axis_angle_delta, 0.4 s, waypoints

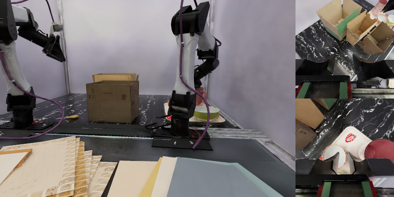R 315 -348 111, 49 64 -59, 70 -69 -17, 32. L 260 289 280, 62 -63 -47, -69 -72 4, 60. Camera -557 -257 250, 97 12 -20, 12 -99 0

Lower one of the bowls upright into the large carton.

right position: -0.9 -0.6 0.3; rotation: -0.06 0.98 -0.17 2.2; gripper: 3.2
left position: 0.7 2.0 0.5; rotation: 0.56 -0.15 0.82 4.3; gripper: 6.1
